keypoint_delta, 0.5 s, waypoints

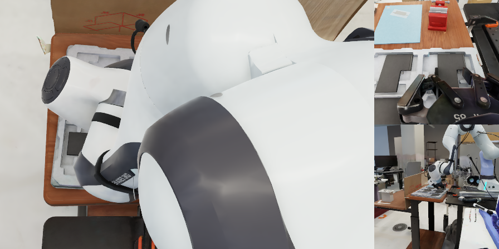R 160 835 309, 70 71 -1, -1 0 -100, 58. Camera 851, 15 91 40, 99 -16 0

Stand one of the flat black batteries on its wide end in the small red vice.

R498505506500501499499501499
